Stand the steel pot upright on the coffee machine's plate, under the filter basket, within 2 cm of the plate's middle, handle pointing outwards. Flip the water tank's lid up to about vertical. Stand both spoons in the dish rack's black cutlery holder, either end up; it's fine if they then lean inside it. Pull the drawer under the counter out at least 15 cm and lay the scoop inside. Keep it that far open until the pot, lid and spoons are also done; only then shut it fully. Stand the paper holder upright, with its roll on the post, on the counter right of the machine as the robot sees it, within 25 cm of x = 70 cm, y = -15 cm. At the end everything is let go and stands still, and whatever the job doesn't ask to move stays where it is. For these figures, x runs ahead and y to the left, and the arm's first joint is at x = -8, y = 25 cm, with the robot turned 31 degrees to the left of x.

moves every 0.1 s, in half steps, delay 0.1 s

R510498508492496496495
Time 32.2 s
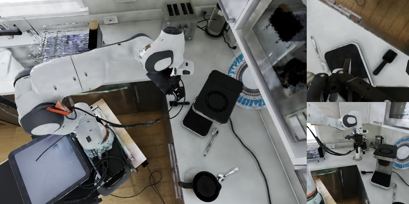C567 R523679329511596475444527579087e408608291

R520496516484492492495
R544490532468484482486
R566486549456478472490
R591480567444474460476
R607480581438470451485
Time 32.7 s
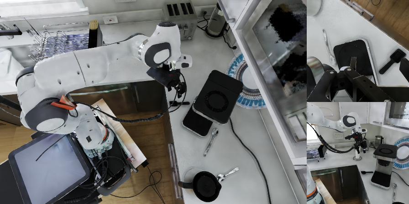C567 R527678332521590462441543568070e411608294

R619478587440466443469
R623480589445466440480
R623480583453466438464
R619480579459466438473
R607484571469468442468
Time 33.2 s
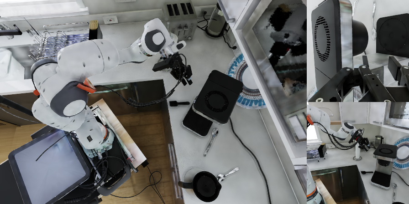C567 R544675345556560443451580535038e420609304

R595486563476470448478
R572492547486476460482
R552492534492482470492
R530494522498488482494
R516492512500494490500
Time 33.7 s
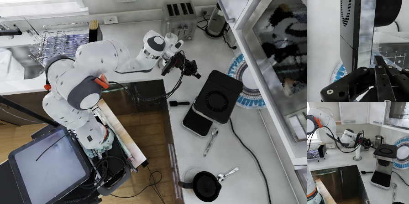C567 R561673355580528447475596513000e429611310

R508492508500496494500
R506494506
R506494504
R506494504
R504496504
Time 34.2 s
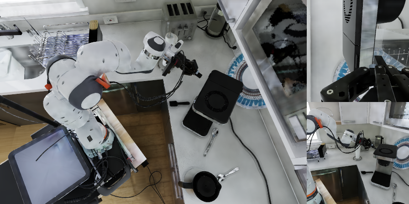C567 R562673356581526448477597513000e430611311

R504498502
R502500502
hold
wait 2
R510502492
R520502486
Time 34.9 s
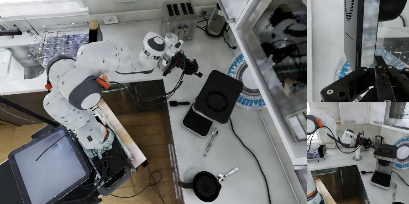C567 R563672356582525449478597513000e430611311

R530500482
R536500478
R536496480
R536492482
R528484490
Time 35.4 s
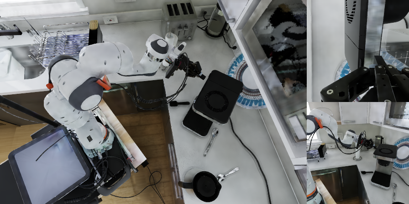C567 R567672353582525449478597513000e431612310

R522476496
R516470500
R512466502
R514462498
R516456492
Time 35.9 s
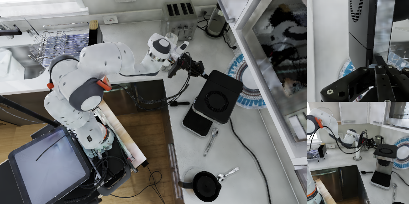C567 R569670352583525450479597514000e431612310

R520452490
R524450488
R526448496
R528448506500502506500
R530456522500502506500
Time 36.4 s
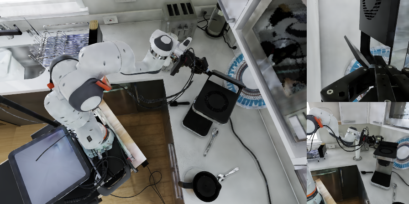C567 R573662352583523449481597513000e432612310

R532468536502502508500
R526484544502502508500
R520496548500502508500
R488504544500502508500
R458508534500504508500
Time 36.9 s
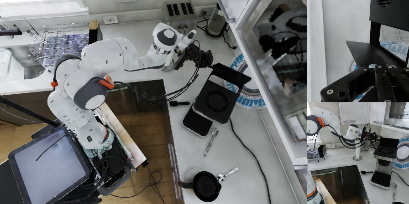C567 R577656357584523451481597513000e434613312

R424508525498506508500
R400508519498506506500
R400508507498506506500
R406506495500506504500
R432502485500506504500
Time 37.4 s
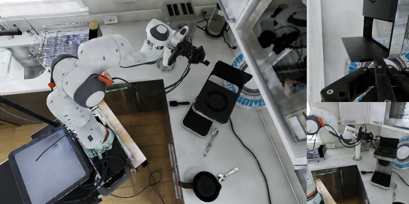C567 R567658365584524451479597512000e432612312

R454502480500506504500
R468502478502508504500
R474504480502508504500
R476504482502508504500
R478504484500506504500
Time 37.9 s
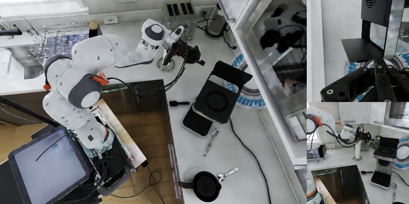C567 R563658364584524451479597512000e428611311

R480500488500506504500
R486498492
R492498496
hold
hold
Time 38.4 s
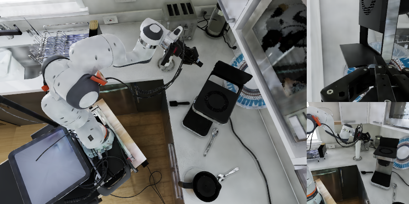C567 R560658363582526449478597514000e427611310

R504500498
R504500500
R504500502
R502500504
R502500504
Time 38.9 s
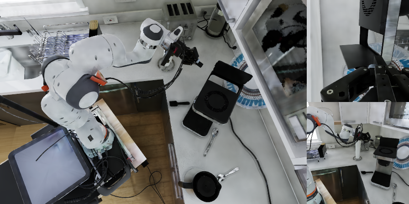C567 R560658362582526448478597513000e427611310

R502500504
R504500502
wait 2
R504500502
R504500502
R504500502
R504500504
R502500504
R492518498502502506500
R482536490504504512500
R464566478506510522500
R448590468506512528500
R428620451508518538514
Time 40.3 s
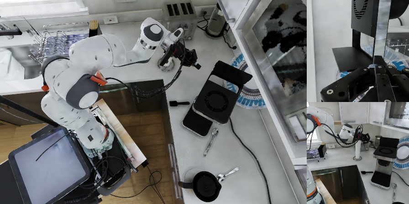C567 R558662362579531447473595515000e427611310

R413638437510524546505
R403648425512528550500
R399648417514530552500
R399646409518532552505
R399644405522532552500
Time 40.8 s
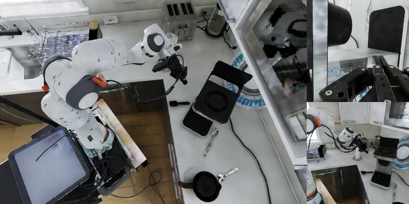C567 R543691352554560441447579531005e427611310

R403642399530534550506
R405640399534534548500
R409636391542538544500
R411632387548540540500
R417624381556544534504
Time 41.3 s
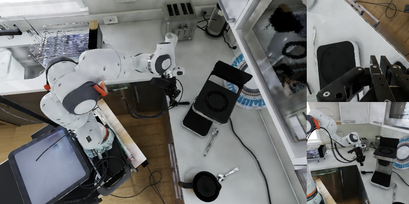C567 R527719336515584448435549559012e429610306

R419614377560548529505
R429598373564552519506
R435586373568554511500
R445572372566560503500
R453562372562564499500
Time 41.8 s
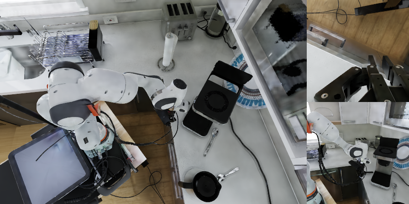C567 R517740313488598485454508589019e428610298

R463554372556568492500
R471552374552572490500
R481548376546574488506
R489548374542576490506
R499550372536576490506
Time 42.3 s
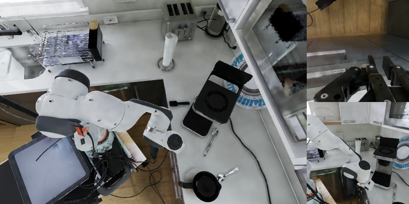C567 R514749287496596527497473596023e429610290

R505550370532578490500
R511550366528578488500
R519548364528580488500
R523546360526582486500
R525544360526582486500
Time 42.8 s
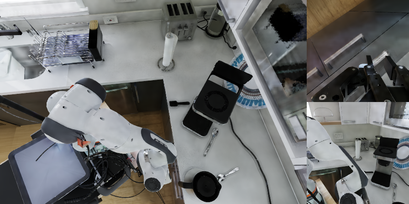C567 R516756264522588542536453580026e437612286

R529540358524582484506
R531538358524582482506
R533536360520582482507
R533536360518580480500
R529534380516570484500
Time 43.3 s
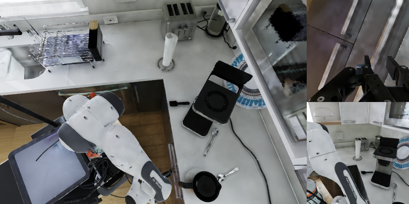C567 R522762234558576529565435540033e450619279

R525530400512560486500
R521526424510546490500
R518520442508538490500
R512514468508524494500
R506510486506512496500
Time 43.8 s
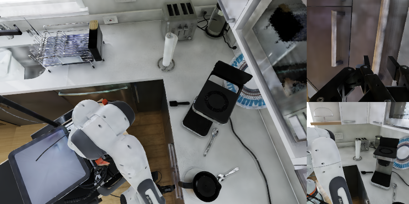C567 R526766216572569509568428513034e457625274

R502506500506504498500
R500504504
R498504506
R498504508
R498504506
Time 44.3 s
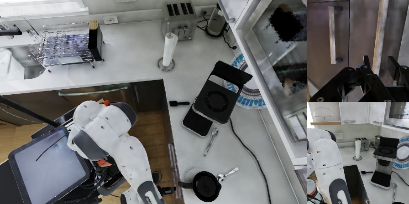C567 R527766214573568508567427510034e458626273

R498504506
R498502506
R498500504
hold
hold
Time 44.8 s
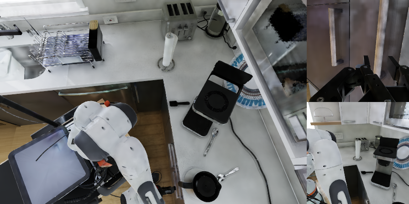C567 R527767214573568509567427508034e459626273

hold
R512504504
R524512504
R540520506
R554528502
R556536500
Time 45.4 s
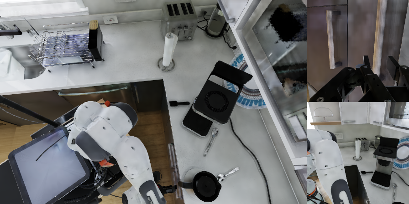C567 R529767216573568510567426508034e459627273

R554542498
R546542496
R540538494
R528528492
R518518492
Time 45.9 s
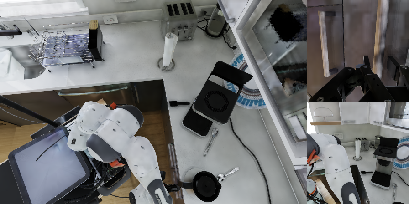C567 R537773217573567510567426508034e466632273

R512510492
R508504494
R508502494
R506502494
R506504496496502502465
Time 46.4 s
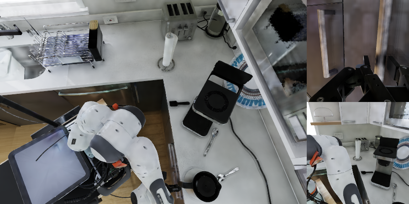C567 R538774217573567510567426508034e467634273

R502504496496502504465
R500504496496502504468
R498502496498500504479
R496502496498500502484
R496502496498500502484
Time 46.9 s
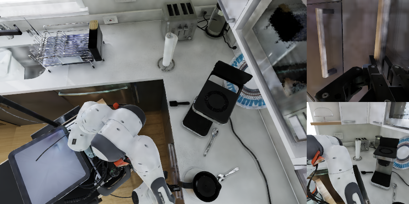C567 R540774217573568509567427508016e468634273

R496502496500500502483
R496502496
R496502496
R496502496
R496502496
R478502494
R460502492
R420502487
R380502483
R342502479
R314502476
R306502474
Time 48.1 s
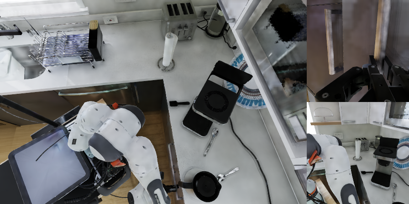C567 R534774216573568509567427508016e467633273

R310502474
R332502477
R358502479
R388502483
R410500485
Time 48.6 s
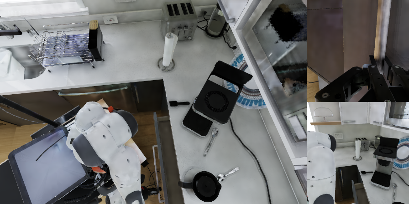C567 R507774213572568510568427508016e459628268

R430500487
R440500489
R444500490
R446500490
R444500490
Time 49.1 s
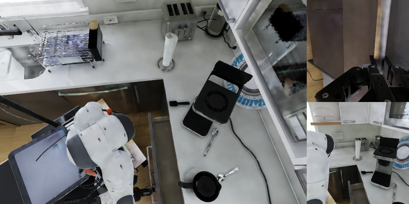C567 R496774212572569509568427508016e456627266

R444500490
R444500490
R446500490
R454500490
R460500492
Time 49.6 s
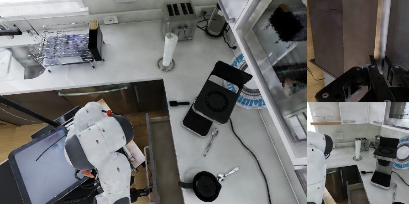C567 R492774211572569510568427508016e455627264

R460500492
R460500492
R460500492
R460500492
R460500492
R460500492
R480500496
R500500500500500500490
R500500500500500500519
R500500500500500500519
R500500500500500500519
R504498504502500498510
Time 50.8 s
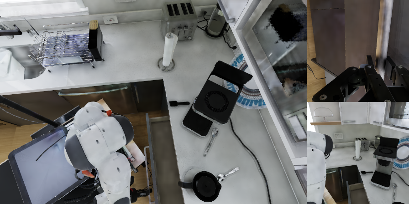C567 R492775211571569509569428508025e455627264

R506496506
R506496506
R504494504
R504494504
R502494504
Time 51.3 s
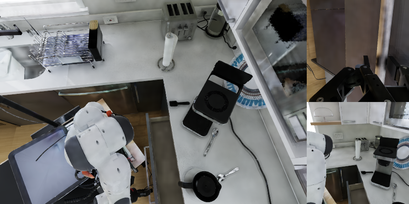C567 R492775211571569509569428508035e454627264

R502494504
R502492502
R502492502
R492482502
R480474500
R462458500
R444446498
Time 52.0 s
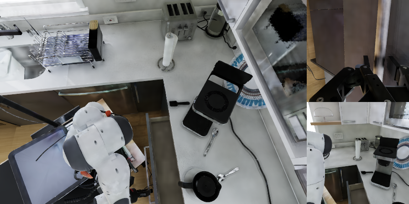C567 R492774210572569510569428508035e453626264

R440432499496494498500
R442422503490488498500
R458408510478468498507
R472396514468452498507
R498382518460438498511
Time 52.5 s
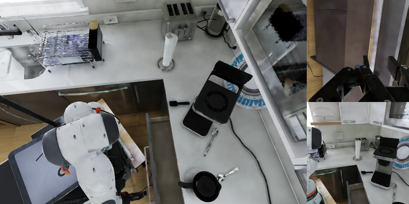C567 R483764208571569512568428514036e443619266

R520372522454432498505
R548366528454432498508
R568362533454434498500
R584360537458438500506
R596358537458442502500
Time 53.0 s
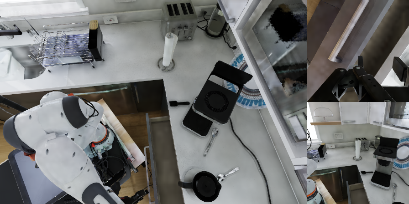C567 R487740211562575523551439561052e418610277

R608364537458444506507
R618372535458444512500
R626386535458446520507
R634400533456450526500
R640416533454452530508
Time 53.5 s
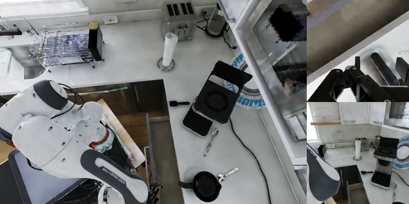C567 R507713216550584521526462589062e404608284

R644426533454454534505
R630446527458460534507
R618462519464466534500
R588486509474476528500
R566500503480484524500
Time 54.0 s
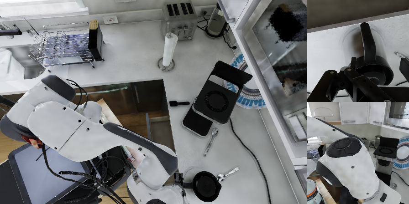C567 R531695222533594504506493600071e412608286

R538514498490490518500
R518518500496494516500
R508520504500496512500
R504520506502496512500
R502522508502496510500
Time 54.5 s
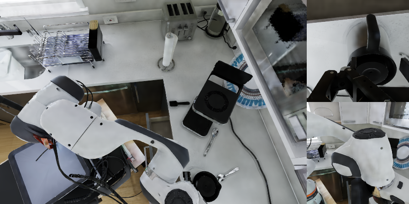C567 R537694222528596498502501600071e419608285

R502522508502496510500
R504520506502496508500
R506516504
R504508502
hold
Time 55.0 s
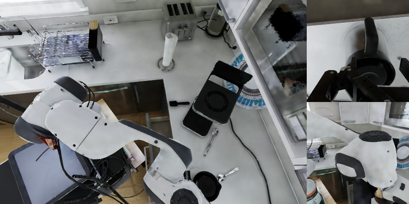C567 R537696223524597500500500600071e421609285

hold
R496496500
R496496500
R498498502
R498498504
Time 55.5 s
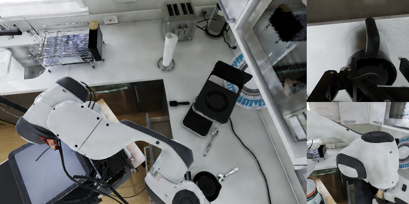C567 R538697222524597500500500600071e422609285

R498498504
R498498504
R498498504
R498498504
R498500504
R498500504
R498502504
R498502504
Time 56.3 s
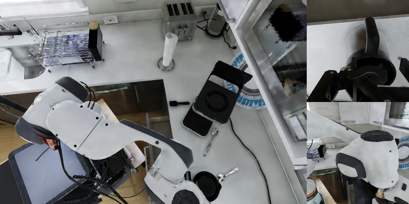C567 R538696222524597500499500600071e422609285

R498502504
hold
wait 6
R502510500500502494500
R500520498500502490500
R500534498500502482500
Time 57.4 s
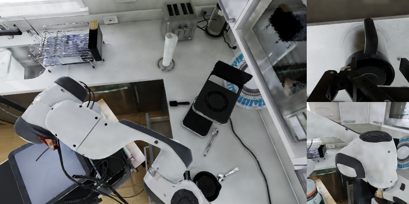C567 R537697223524597500499500600071e421609285

R498544498500502478500
R496550496498502476500
R494554496498504474500
R496556496498502474500
R496558496498502476500
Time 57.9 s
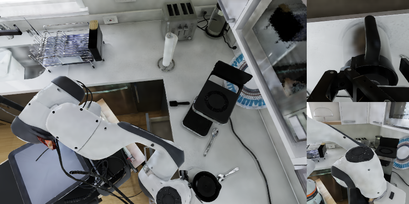C567 R537705223536593500500500600071e419608285

R500558496498502482500
R502556494498502486500
R510554492498502492500
R516552488498502494500
R522546484496502498494
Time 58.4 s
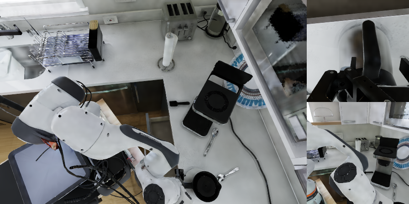C567 R537715225545590501501498600071e420609285

R528540480496502498494
R532528478494502500489
R534518478494502498494
R538508476494502498491
R538504476
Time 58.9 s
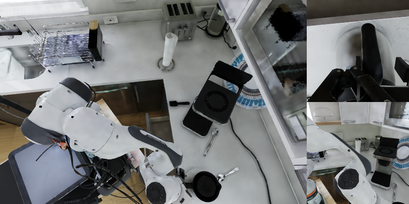C567 R539721226545589501500498600058e426609284

R536502476496502500493
R534502476
R528502478
R522504480
R518504482
